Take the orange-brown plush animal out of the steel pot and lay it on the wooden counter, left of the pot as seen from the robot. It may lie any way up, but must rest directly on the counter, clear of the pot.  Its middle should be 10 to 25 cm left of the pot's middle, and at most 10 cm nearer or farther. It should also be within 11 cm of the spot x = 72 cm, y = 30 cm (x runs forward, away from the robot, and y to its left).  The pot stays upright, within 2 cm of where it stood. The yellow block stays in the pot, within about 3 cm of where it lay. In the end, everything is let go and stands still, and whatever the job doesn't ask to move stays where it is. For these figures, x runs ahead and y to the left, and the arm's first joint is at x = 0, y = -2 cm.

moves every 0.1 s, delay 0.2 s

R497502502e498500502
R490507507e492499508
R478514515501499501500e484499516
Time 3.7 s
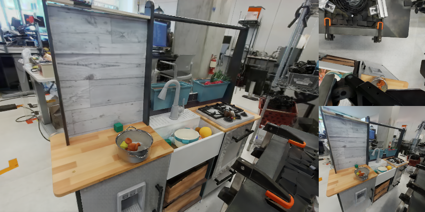C523 R556458333508596474434485426088e638385269

R467522521501498502500e475500525
R458530526502498502500e468502530
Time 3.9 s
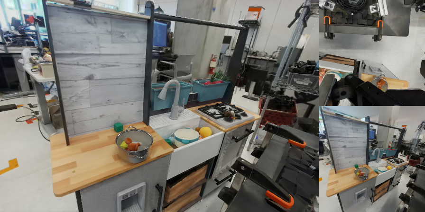C523 R553460334507596475434485426088e636384271

R452538529502498502500e461506534
R445547531503497502500e454510537
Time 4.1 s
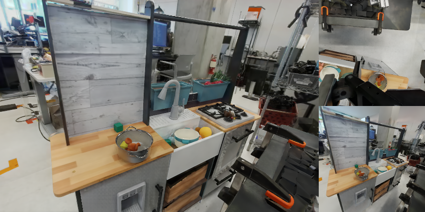C523 R546465339506597476436485425088e630385276

R442556531503497502500e450516538
R441564529504497502500e447522537
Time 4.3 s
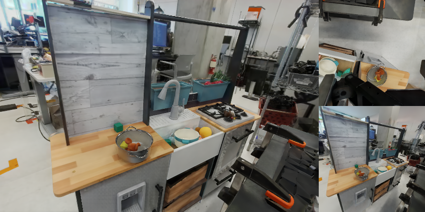C523 R536474345505597478437486424088e622386283

R442572527505496502500e445529533
R444578523505496502500e444535529
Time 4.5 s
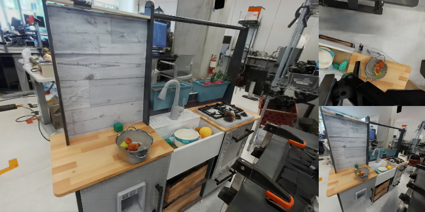C523 R527483350505598479439486422088e614388289

R448582519505496502500e445541526
R452584515506496502500e448546522
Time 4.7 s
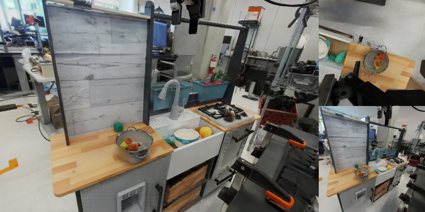C523 R512502356504599484442489420088e600396298

R457584509506495502500e453548516
R465582504506495502500e458550511
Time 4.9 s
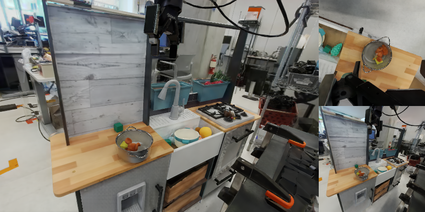C523 R502520359503599487444491418088e589405303

R472578502505495501500e463549507
R478570499505496501500e470546504
